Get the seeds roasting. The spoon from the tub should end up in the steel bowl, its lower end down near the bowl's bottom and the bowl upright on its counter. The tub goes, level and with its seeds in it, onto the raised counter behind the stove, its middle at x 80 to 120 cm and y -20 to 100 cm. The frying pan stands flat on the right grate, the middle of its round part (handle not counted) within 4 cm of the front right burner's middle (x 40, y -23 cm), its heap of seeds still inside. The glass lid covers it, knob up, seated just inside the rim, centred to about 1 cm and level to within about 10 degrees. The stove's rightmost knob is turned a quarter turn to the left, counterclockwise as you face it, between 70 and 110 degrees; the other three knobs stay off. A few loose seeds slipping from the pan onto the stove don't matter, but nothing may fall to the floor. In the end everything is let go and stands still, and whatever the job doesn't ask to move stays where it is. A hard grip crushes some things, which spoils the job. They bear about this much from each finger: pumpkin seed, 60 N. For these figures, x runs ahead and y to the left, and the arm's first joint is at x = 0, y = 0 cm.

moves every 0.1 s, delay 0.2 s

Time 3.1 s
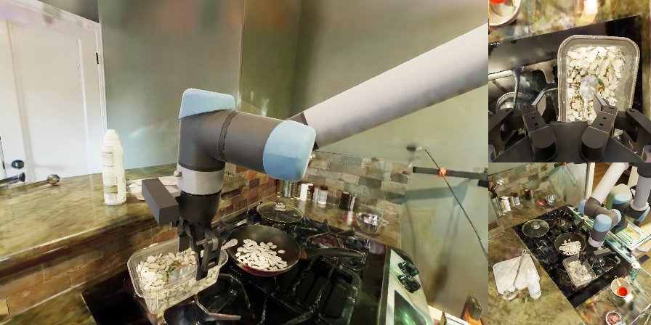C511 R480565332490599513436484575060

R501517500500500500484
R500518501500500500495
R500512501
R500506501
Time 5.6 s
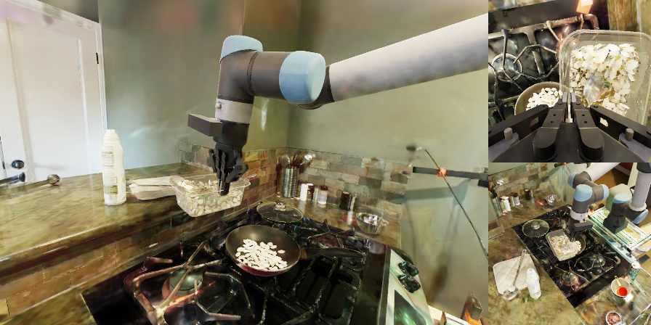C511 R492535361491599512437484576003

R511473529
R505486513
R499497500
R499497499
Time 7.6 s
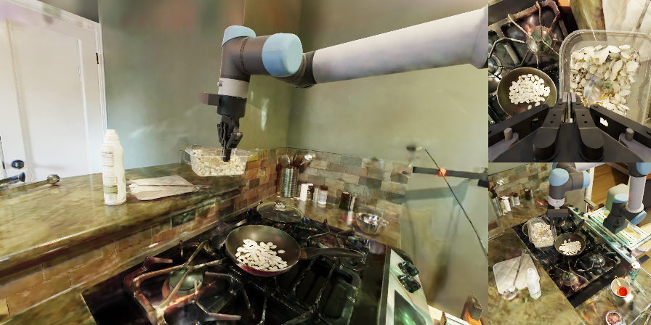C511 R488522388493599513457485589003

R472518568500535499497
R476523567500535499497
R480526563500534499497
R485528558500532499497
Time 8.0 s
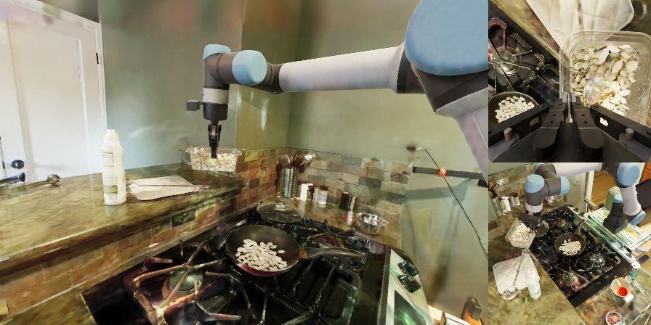C511 R476525411499599515497485599003

R490529550501528499497
R493527541501524499497
R496523531501518499497
R499517520500512499497
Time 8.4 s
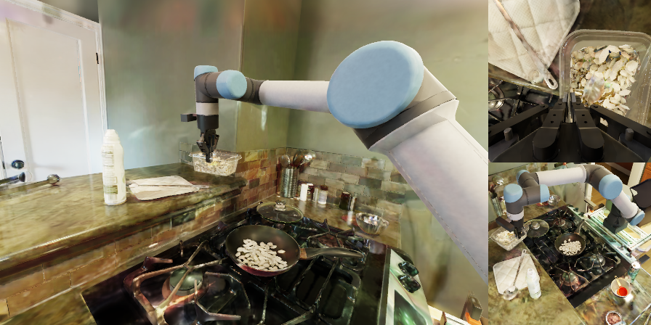C511 R469534431505599515537484592003

R502511510500505499497
R502506504
R502505503
R502503503
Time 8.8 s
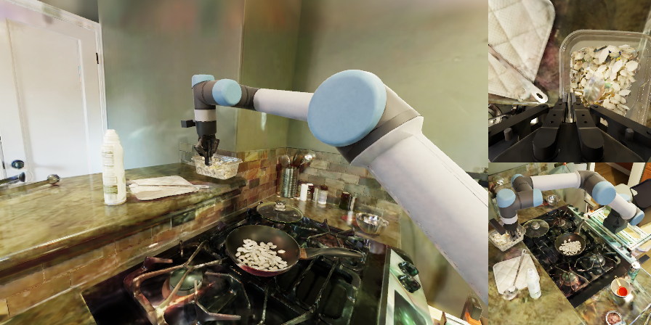C511 R468537435507599515546484587003

R502504502
R502504502
R502504502
R501503501
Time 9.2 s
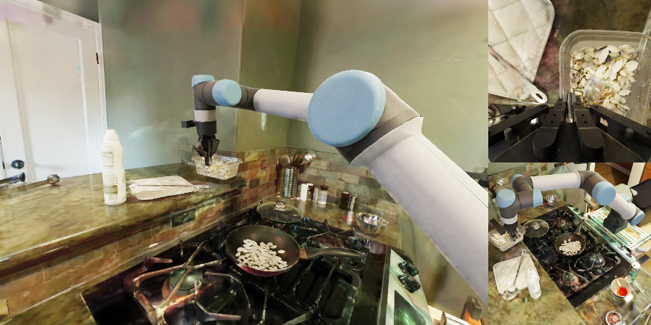C511 R469537436507599515546484587003

R501502501
hold
hold
R500506500
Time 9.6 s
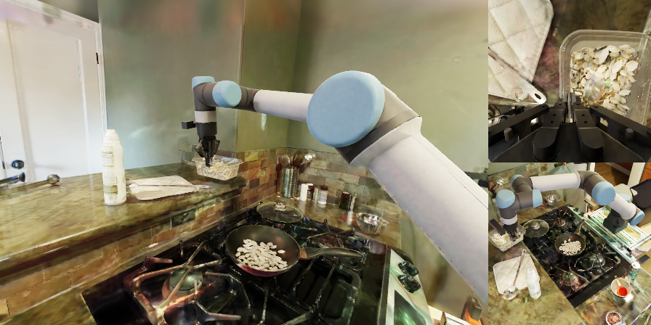C511 R469538436507599515546484587003

R500512500
R500516500
R500510500
R500505500
R500502499
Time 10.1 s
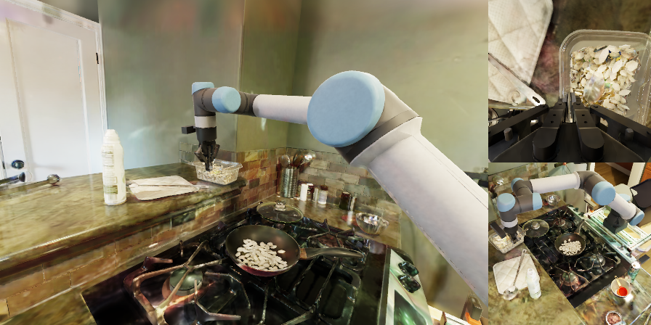C511 R469543436508599514546484587003

R500501499
R501501499
hold
hold
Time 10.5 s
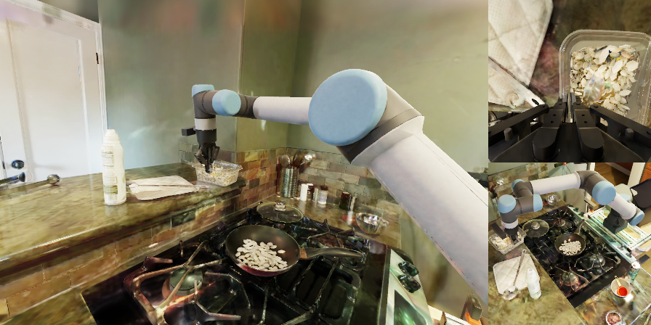C511 R469545436507599515546483587003

R500501499499500499525
R500501499499500499525
R500501499499500500525
R501501499500500500512
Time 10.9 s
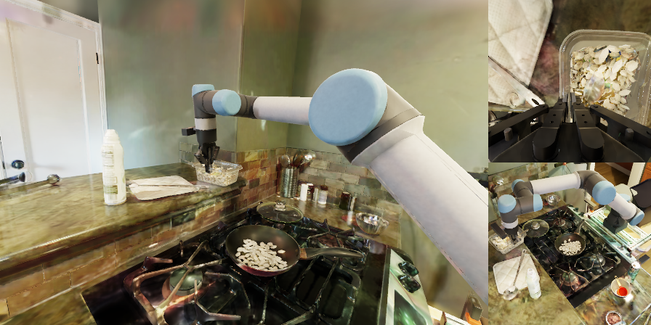C511 R469544436508599515546483587010

R499488497500500500508
R498475496500500500508
R501469494500500500507
R505474493
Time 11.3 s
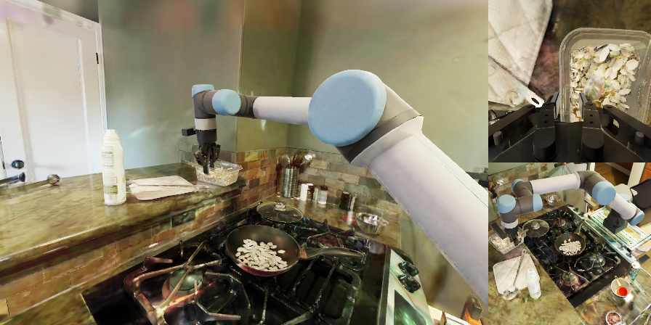C511 R469543436508599514546484587032

R504485494
R501491497
R499497499
R499497499
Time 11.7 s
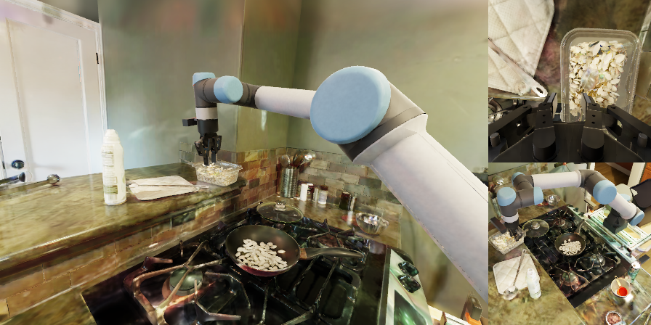C511 R471536434508599514546484587036

R499498499
R499498499
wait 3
R502498499500502501500
R507496499501505504500
R515493499501509508500
R524490497502513511500
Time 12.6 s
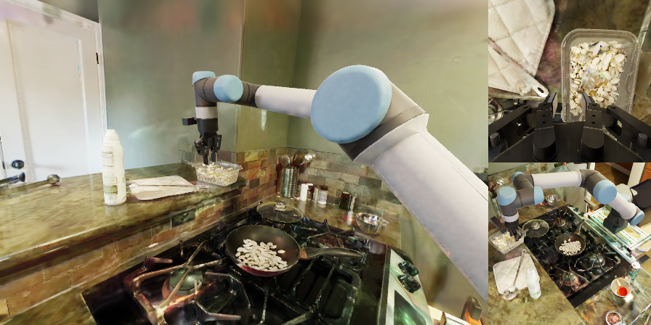C511 R471535434508599514547484587036

R531489494502517512500
R535491489502518513500
R536494487501518513500
R535497484501515513500
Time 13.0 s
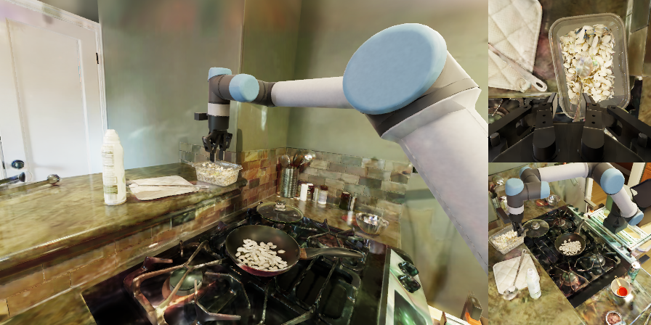C511 R479531432497599516562489578036

R529499486501513510500
R520500490501508507500
R510501497500504503500
R504501500
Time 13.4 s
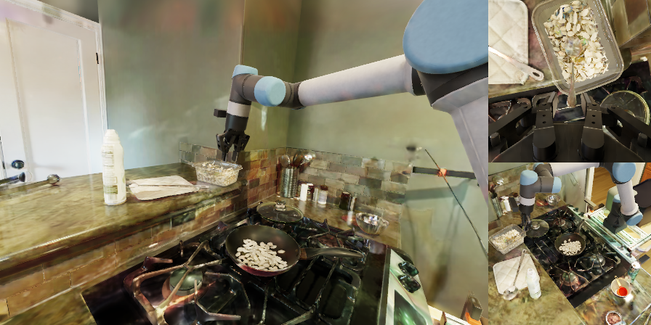C511 R490530426485597519577499564036

R502501502
R502502502
R502502502
R502502502
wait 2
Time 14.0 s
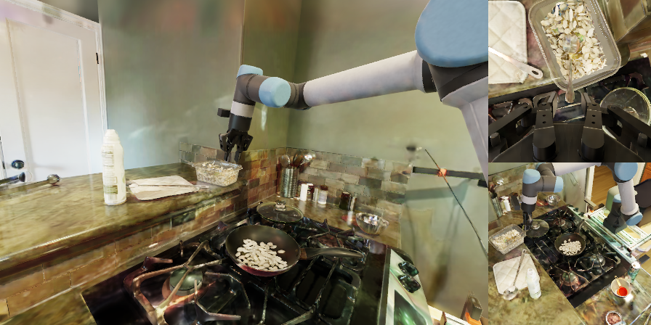C511 R491530426484597519577500564036

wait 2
R499507501
R499512503500499500500
R498516503
R499517502
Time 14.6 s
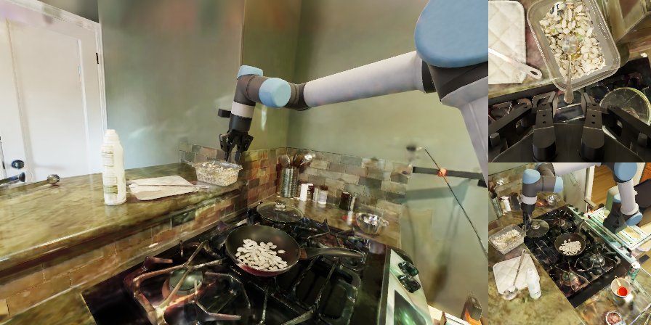C511 R491531426484597519577500564036

R499518501
R500519500
R500515500
R500509500
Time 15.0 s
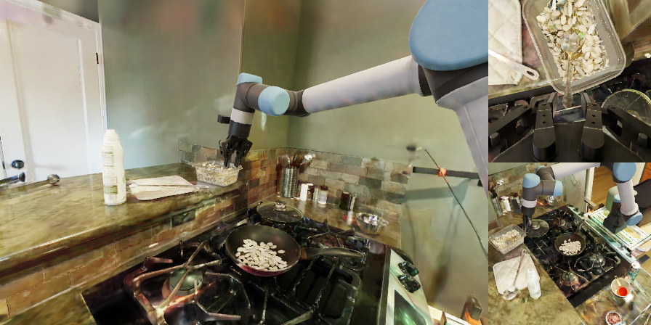C511 R491537427484597519577500564036

R500504500
R500503500
R500503500
R499502500500499500464
